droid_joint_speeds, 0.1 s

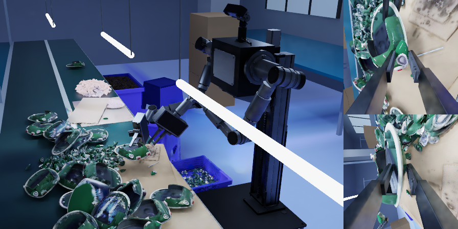R joints 116 -100 -77 -57 57 56 3, 546 -61 79, 59 74 -34, -21 -27 -94, 22. L joints -105 -108 160 -95 26 93 23, 463 19 125, 64 -16 -75, -77 -9 -63, 21. Camera 947 1614 874, -32 -88 -34, -94 34 0

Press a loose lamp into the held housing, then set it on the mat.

[0.00, 0.00, 0.00, 0.00, 0.00, 0.00, 0.00, 1.00, -0.03, 0.02, -0.11, 0.06, -0.13, -0.15, 0.06, 0.86]
